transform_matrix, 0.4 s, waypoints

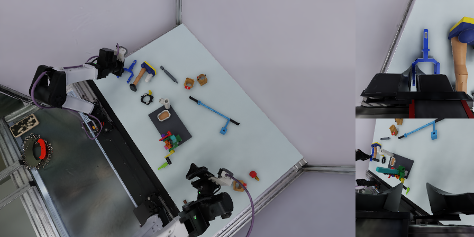R 279 -241 192, 58 57 -58, 35 -82 -45, 71. L 264 482 34, 54 38 -75, 45 -88 -12, 8. Camera 217 -169 955, 15 21 -97, 81 -59 0
right matrix: 0.734 0.350 0.582 0.279 -0.061 -0.820 0.569 -0.241 0.677 -0.453 -0.581 0.192; gripper: 0.071
left matrix: 0.706 0.454 0.544 0.264 0.276 -0.883 0.378 0.482 0.652 -0.117 -0.749 0.034; gripper: 0.008

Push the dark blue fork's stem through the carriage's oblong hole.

right matrix: 0.733 0.351 0.582 0.279 -0.059 -0.820 0.569 -0.241 0.677 -0.452 -0.581 0.191
left matrix: 0.747 0.426 0.511 0.256 0.293 -0.900 0.322 0.467 0.597 -0.091 -0.797 0.066; gripper: 0.000
